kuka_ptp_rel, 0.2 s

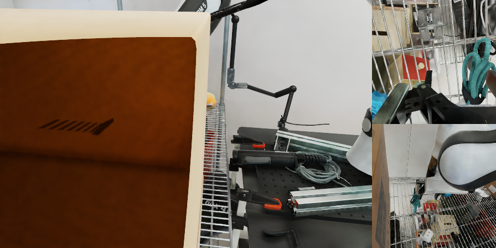R joints 1 50 22 -89 -24 134 39, 649 240 93, -4 0 -100, 7 100 0, 73. Camera 402 604 482, 16 -88 -45, -98 -17 0

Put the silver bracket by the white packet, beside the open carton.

PTP_REL {A1 -1.11, A2 -2.13, A3 0.26, A4 -4.13, A5 -0.82, A6 2.04, A7 -1.04}
GRIP(73.0)
